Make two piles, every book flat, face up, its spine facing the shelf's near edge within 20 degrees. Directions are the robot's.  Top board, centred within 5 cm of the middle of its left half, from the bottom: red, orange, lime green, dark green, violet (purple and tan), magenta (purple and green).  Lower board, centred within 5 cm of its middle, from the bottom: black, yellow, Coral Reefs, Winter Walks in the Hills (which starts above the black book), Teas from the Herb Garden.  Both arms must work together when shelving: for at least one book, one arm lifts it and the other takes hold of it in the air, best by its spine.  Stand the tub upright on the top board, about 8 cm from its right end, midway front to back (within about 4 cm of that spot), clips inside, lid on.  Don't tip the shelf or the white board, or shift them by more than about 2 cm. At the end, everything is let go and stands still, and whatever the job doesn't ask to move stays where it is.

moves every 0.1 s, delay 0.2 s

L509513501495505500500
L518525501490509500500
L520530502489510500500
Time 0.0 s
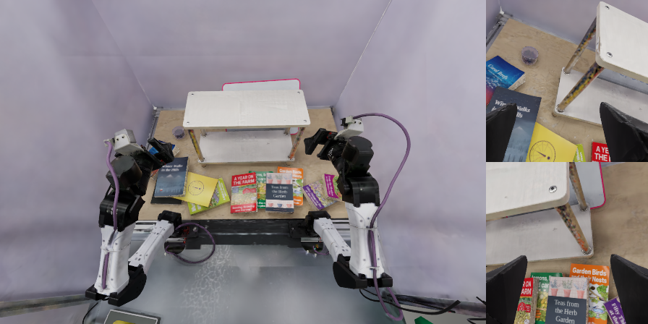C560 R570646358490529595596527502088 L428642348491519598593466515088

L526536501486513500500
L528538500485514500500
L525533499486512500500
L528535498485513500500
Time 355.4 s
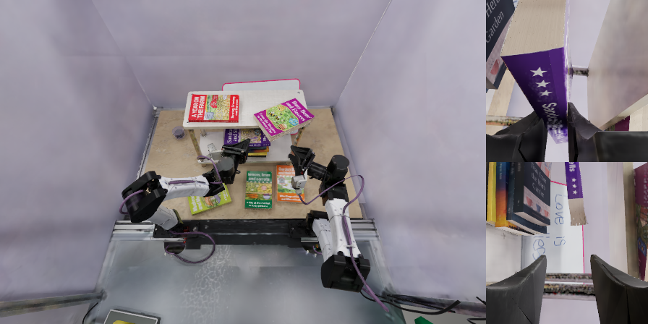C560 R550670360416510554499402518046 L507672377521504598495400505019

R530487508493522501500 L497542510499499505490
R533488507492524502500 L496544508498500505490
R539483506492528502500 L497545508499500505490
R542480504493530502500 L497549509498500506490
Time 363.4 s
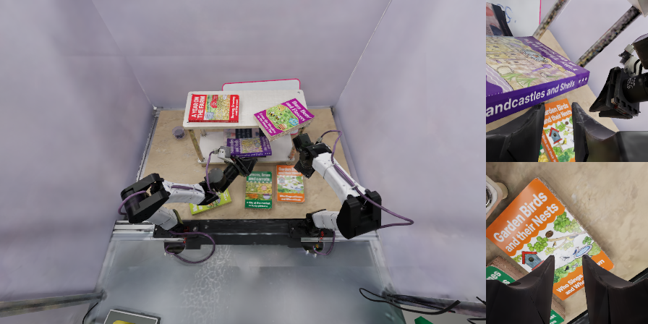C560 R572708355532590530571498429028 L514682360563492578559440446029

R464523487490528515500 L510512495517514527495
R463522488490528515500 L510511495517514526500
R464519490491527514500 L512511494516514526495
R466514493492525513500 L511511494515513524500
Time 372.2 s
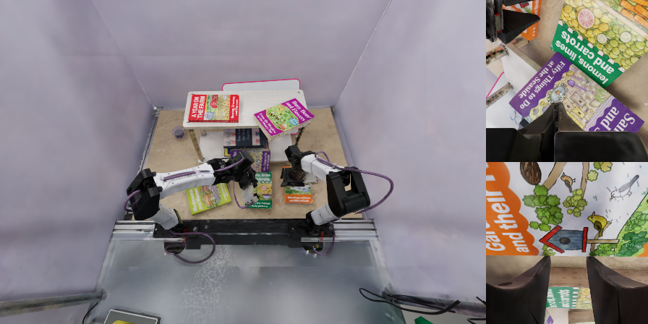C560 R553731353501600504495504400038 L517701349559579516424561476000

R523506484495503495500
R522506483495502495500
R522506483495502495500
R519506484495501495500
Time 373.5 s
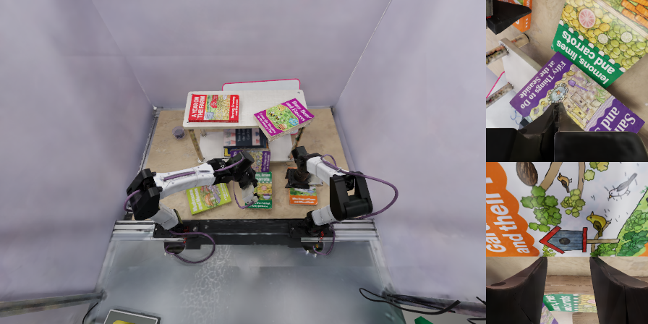C560 R559731352501600504491504401044 L517701349559579516424561476000

R509505488495501496500
R509505488495501496500
R505499489495501496500 L512508500499503500500
R500492489495501496500 L525516499499505499500
R497486489495501496500 L537524499499508499500
R497486491495501496500 L532515499500507498500
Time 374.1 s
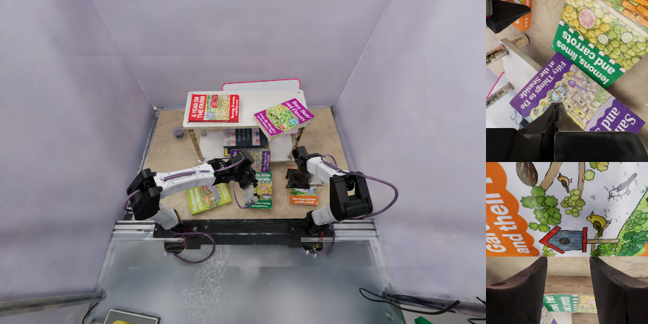C560 R559731351502600504491504400044 L518703349558580516424560476000

R504478496498501497500 L537507501501508495500
R511470504502502499500 L543499503502509492500
R516463507505501500500 L551503504502510491500
R511468509506500501500 L541502502502509492500
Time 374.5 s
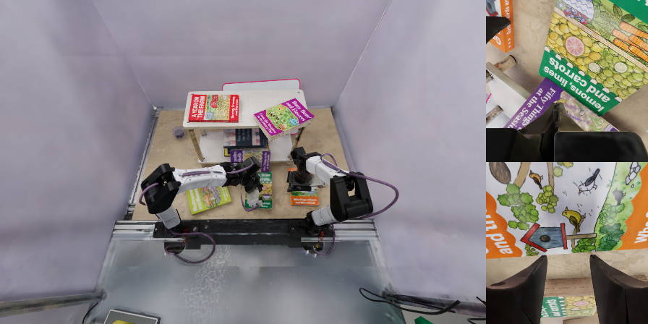C560 R561729345507600495491496400044 L525713348557582511421557478000

R517476510505498500500 L540505500502509493500
R524484510504497500500 L542503500502510492500
R535487512504497499500 L550507501502511491500
R524487514506496500500 L541504501501509493500
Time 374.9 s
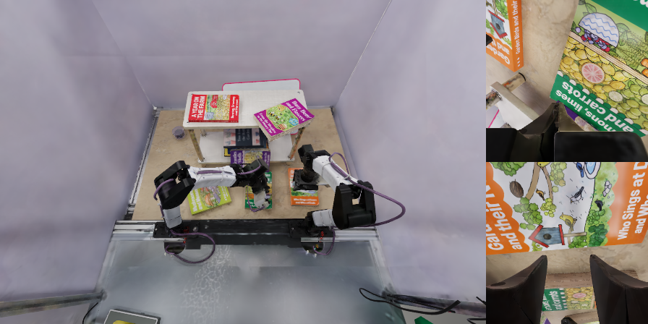C560 R569724344509599495489496401044 L534719348559580507421559483000

R524487516507494499506 L540506500501509493500
R527488517507493499506 L542504499502509492500
R536489519507494499505 L550507499502511491500
R528490520508495499500 L540505498502509492500
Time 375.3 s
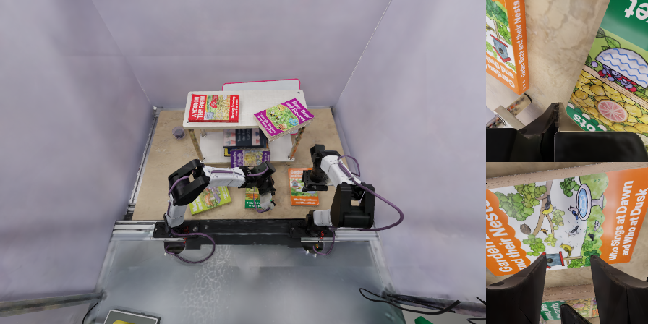C560 R577723343511599493489494401048 L542726348560580504421560487000

R529492521508493498500 L527498499501507494500
R532495521508492497500 L516488501501505494500
R538496522507493497500 L514483502501504494500
R532495524508495497500 L514483502501504494500
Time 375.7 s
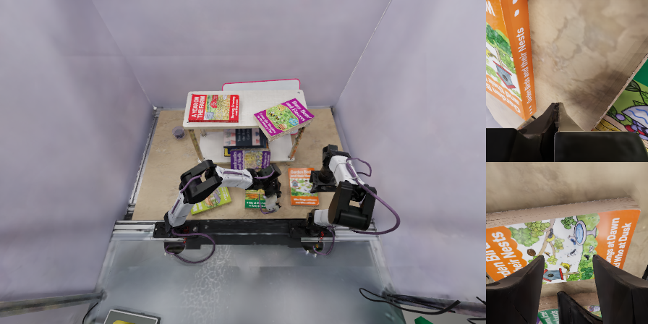C560 R587723342512599492491493401050 L549732347562578500422562491000

R528496526509494496500 L513484503501503495500
R525496526510494496500 L511486503501503496500
R525497524510495496500 L506491502501502497500
R524498524509496497500
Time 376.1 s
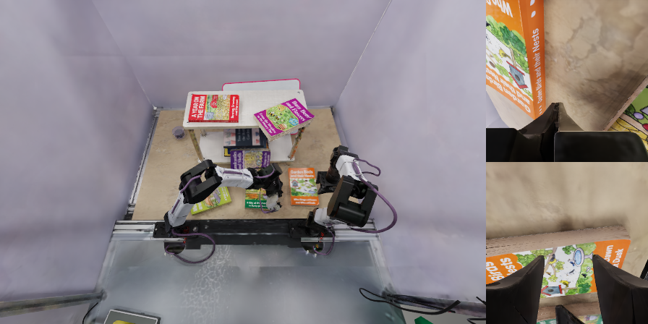C560 R595724341513599490493491401050 L552729347565576499424565494000

R521497524509496497500 L497502501
R519497524509497497500 L497503501
R518495525509497496500 L497503501
R517495525509498496500 L497503500
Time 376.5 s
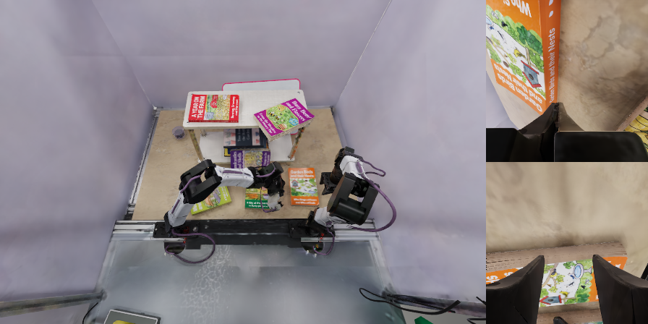C560 R601726341514599490495491401050 L554727347567574498426567496000

R517495525509498496500 L497503500
R517495525509498496500 L497503500
R515494526510499497500 L497503499
R513493526510499497500 L497503499
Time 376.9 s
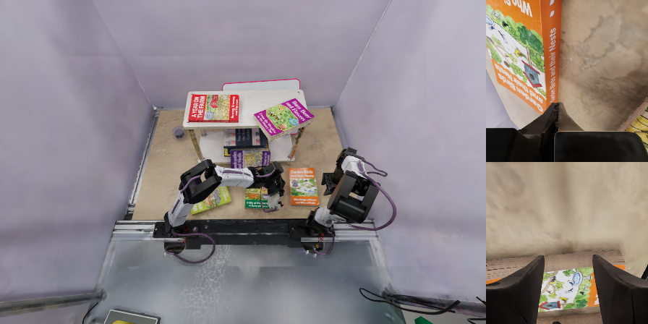C560 R603727341515598490496491400050 L554727347567574499426567496000

R511492526510499497500 L497503499
R510492526510499497500 L498502500
R509492526510499497500
R509492526510499497500
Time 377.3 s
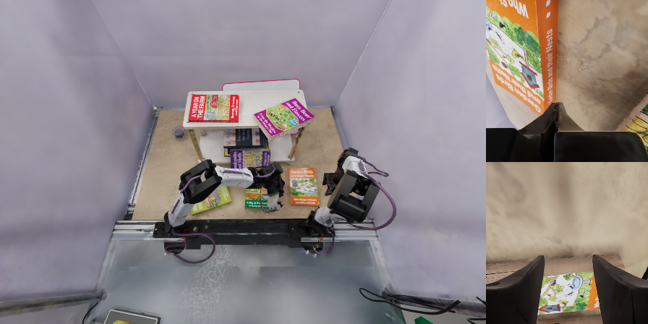C560 R604727341515598491497491400050 L553728347566575498425566496000

R508492523509499498500
R504495516506499499500
R500498509503500501500
R497501503
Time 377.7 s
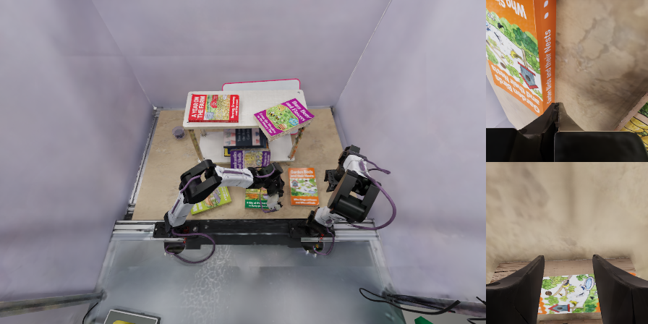C560 R607725346519598497497498400050 L553728347566575498425566496000

R496501501
R497500500
hold
hold
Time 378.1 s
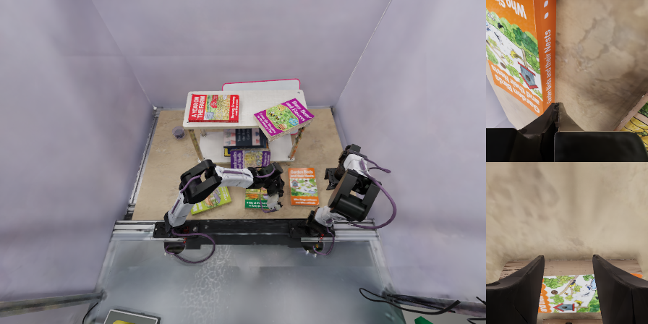C560 R607725347518598499497499400050 L553728347566575498425566496000

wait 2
R500507498 L503508499
R500513497 L505515498
R500513497 L505515499
R498518495 L505522499
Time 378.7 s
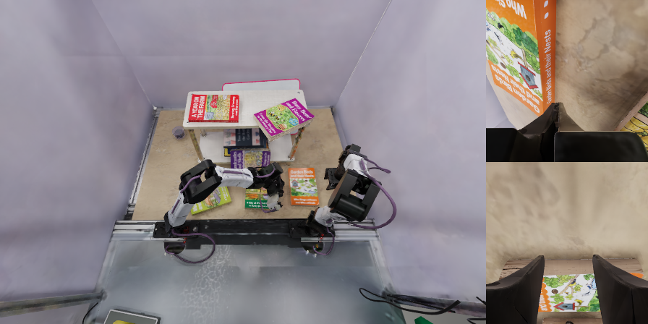C560 R607725348518598500497500400050 L554727347567574499426567496000

R498518494 L504524497
R498519494 L505524496
R498516494 L505521495
R498515495 L504516495
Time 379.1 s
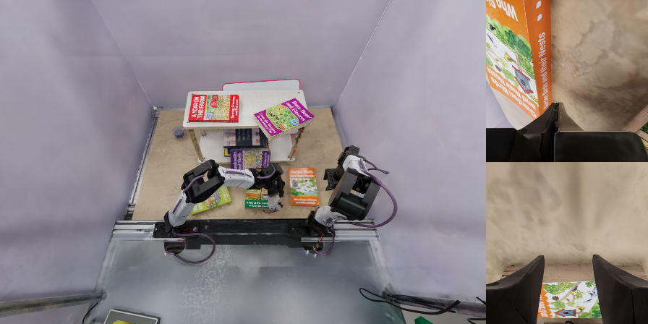C560 R607728348518598500497500400050 L555731348567574499426567496000

R498515495 L503512494
R498516494 L502510494
R498517493 L501509494
R498515493 L501510494
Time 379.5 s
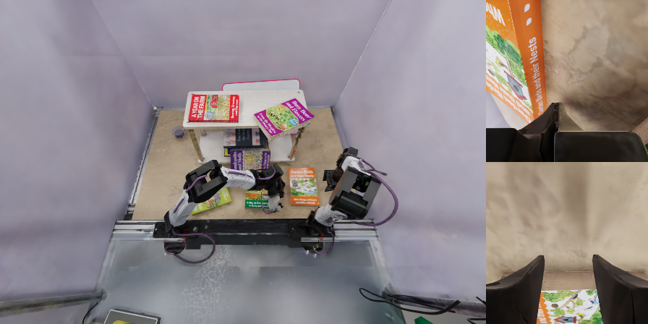C560 R607731348518598500497500400050 L555733348567574500426567496000

R498512494 L500510494
R498509494 L499509496
R498508494 L498505498
R498507493 L498503500
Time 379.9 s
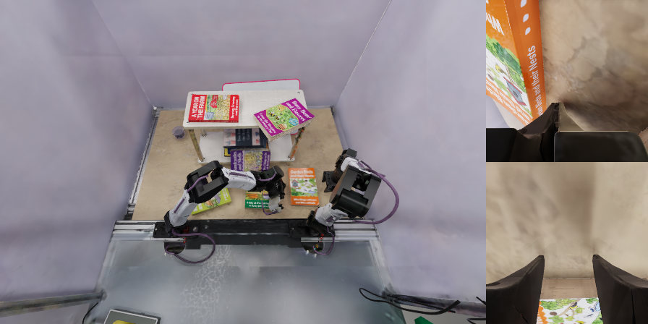C560 R607733348518598500497501400050 L556734347567574499426567496000

R497507492 L498503500
R497507492 L497504500
R497506493 L498503500
R499504496 L498503500
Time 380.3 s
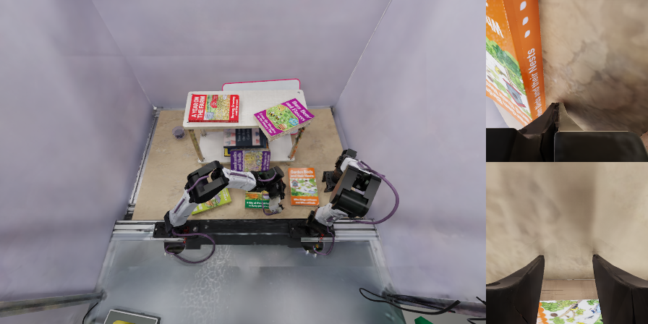C560 R606734347518598500497500400050 L556735347567574499426567496000

R500502498 L498503500
R500502498 L498503499
R500502498 L498503500
R500502498 L498503500
R500502498 L498503500
R500502498 L498503499
R500502498 L498503499
R500502498 L498503500
R500502498 L498503500
R500502498 L498503499
R500502498 L498503499
R500502498 L498503499
R497498498 L501495499
R494493498 L503488499
R494493498 L514488499
R495494498 L526487499
R496494499 L526488499
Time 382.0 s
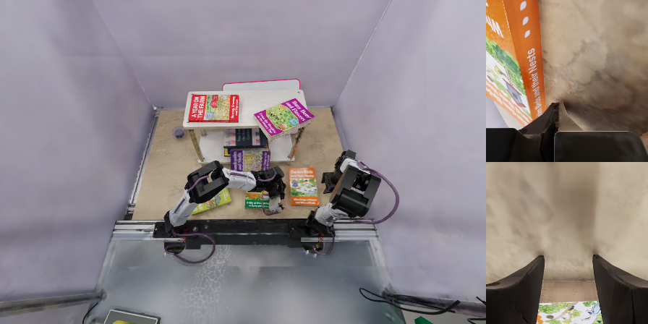C560 R606735346517599499497499400050 L556735347566575499425566495000

R497494500 L520488498
R497494500 L507491498
R498494500 L503492499
R498494500 L501494499
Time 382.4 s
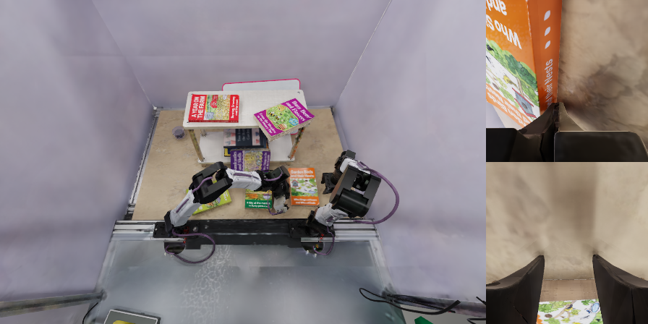C560 R605735346517599498497499400050 L561735347565576499424565495000

R500496500 L500496499
R493498500 L505496499
R486499501 L511495499
R487499502 L511496499
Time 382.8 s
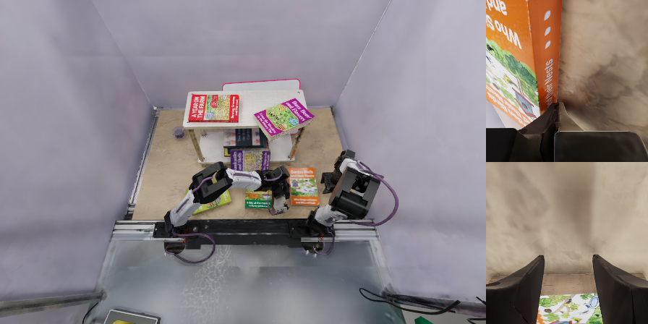C560 R604733346517599498496499400050 L561735347566575499425566495000

R493500499 L510497499
R486502492497501506500 L508496498
R474503486496499513500 L507494497
R464503483495498518500 L507494498
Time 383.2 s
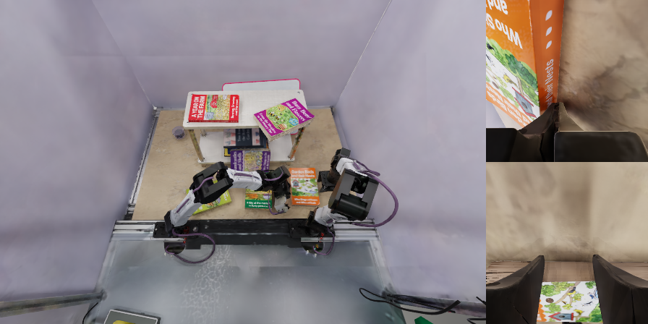C560 R601732347517599500498500400050 L562735347566575499425566494000

R459503482494498521500 L507495497
R466502482496498517500 L507495493
R467503477495497516500 L507495489
R467503473495497516500 L507498485
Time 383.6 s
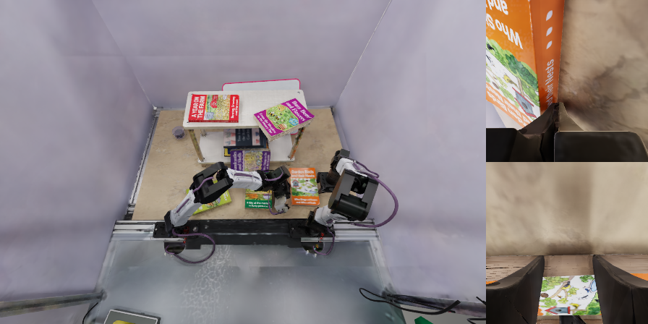C560 R598732346512599498497499400050 L562735347566575499425566494000

R467503470495497517500 L506501481
R467503471494496517500 L506501481
R467503473493496518500 L506501482498503498500
R467503480492495517500 L506498485498504499514
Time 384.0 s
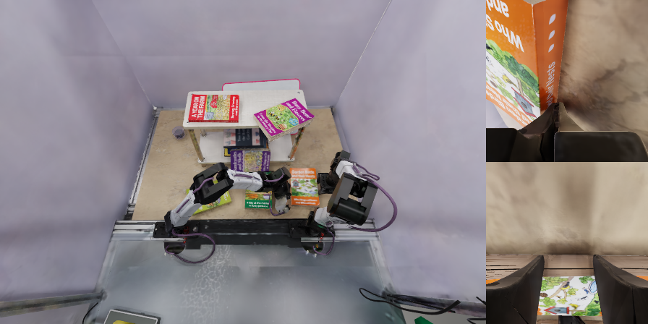C560 R598732344513599501495502400051 L562735347565576503425565494000

R467504484492494517500 L506495489497504499511
R469504485492494517500 L502491488497504496523
R468504484492494517500 L497488487497505495518
R468503484493494517500 L495487487497505494527
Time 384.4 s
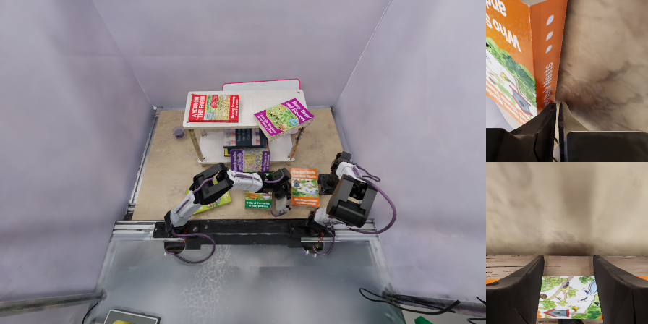C560 R599732344514599501494502400051 L562734347566575504425566494007

R466502485494494518500 L496488487497505493518
R469502486494494517500 L498488488497505493525
R469502487494494516500 L500488489496505493517
R470502488495494516500 L501487489496505493525
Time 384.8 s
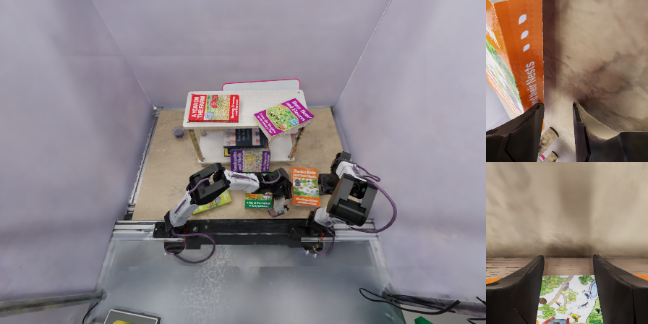C560 R599733343515599500494501400051 L560732346569573505428569494036

R471502488495494516500 L503488489496506493516
R471502489495494516500 L503487489496506493525
R471502489495494516500 L504487489496506493516
R472502490495494515500 L511479488498507489513
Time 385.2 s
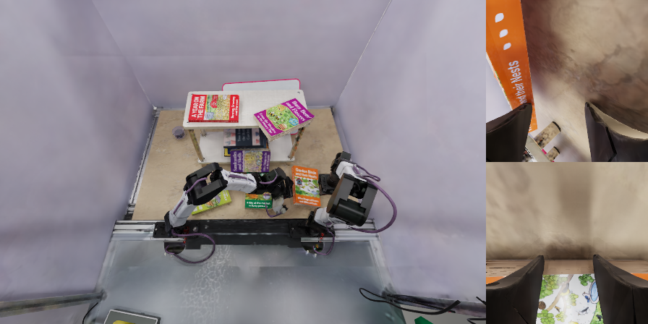C560 R600733343516599499494500400051 L559729346571570505430572494060

R473502490496494515500 L518473487499508485505
R475502491496494514500 L525463486500510480500
R476502491496494513500 L531454485501511476500
R476502491496494513500 L533449485501511474500
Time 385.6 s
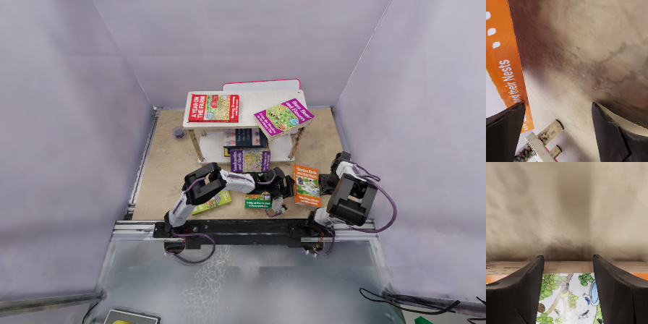C560 R600733343516599499493500400051 L559728346574567505433574494072

R476502491496494513500 L535444485502512471500
R476502492496494513500 L537439485504512469505
R476502492496494513500 L539433486505512466505
R476502492496495514500 L537435487506512469508
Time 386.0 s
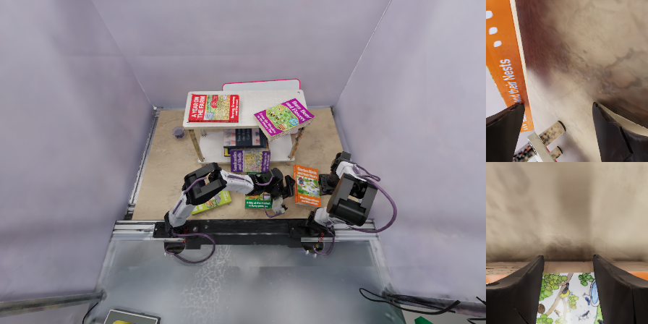C560 R600733343516599499494500400051 L560727346579561504439579493074

R475502492497495514500 L537434487506512466505
R474502492497495514500 L534437486506511465500
R475501493497495514500 L528447487505509470500
R479501494497495511500 L523453489504507471505
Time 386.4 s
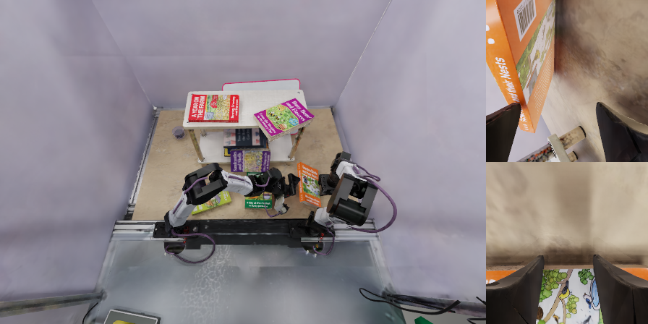C560 R599733343514599498494499400051 L566719345590545502456590497080

R484501495498496509500 L520456489504506473505
R490500497499497506500 L518459490504505474500
R498500499 L513462492503504478500
R503500501 L510465494503503483500
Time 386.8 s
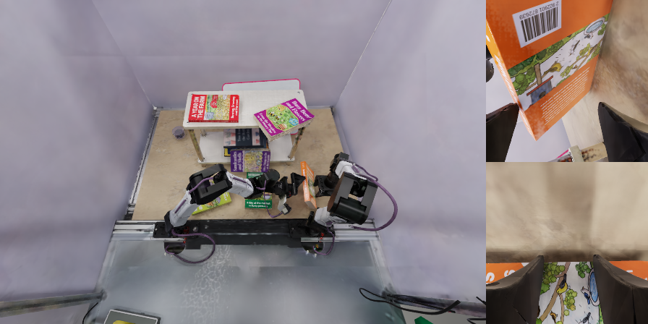C560 R593733341505600496499496400051 L571715344596529499471596499085

R506501502501501497500 L507466495503503487500
R508501503501502496500 L506467495504503489500
R508501503501502496500 L506468495504503490500
R510501504501502495500 L505469497502502492500
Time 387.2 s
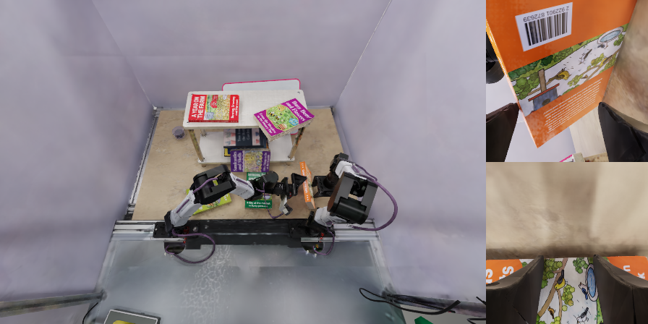C560 R591733340501600496501496400051 L572714343598522498478598499085

R511501505501502494500 L505471500501501495500
R512501505501501494500 L505468502500500496494
R513501505501501493500 L505467504500499497494
R515501506502502492500 L506464506499499498492
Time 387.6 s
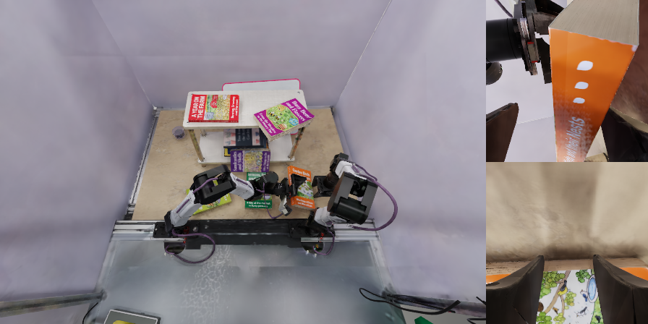C560 R591733340500600496501496400051 L572717342597524497475597496085

R516501507502502492500 L508457508500498497500
R515501506502502492500 L509450509502498494500
R514500506502501493500 L510446509503498491500
R513500507502501493500 L509446509504498490500
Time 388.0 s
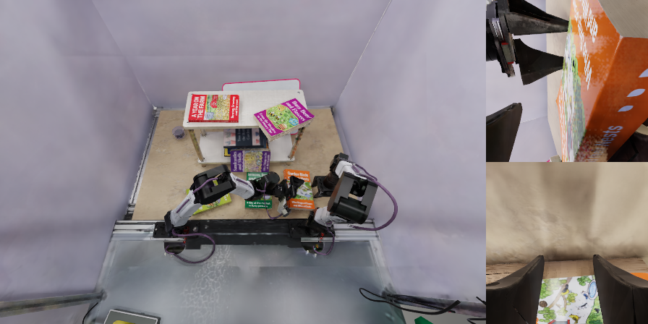C560 R592733340502600495500495400051 L571721342594533496467594491078

R513500507502502493500 L509448509504498490500
R513500507502502493500 L509449509504498490500
R512500507502501494500 L509450508504499490500
R511500507502501495500 L507457507505499490500
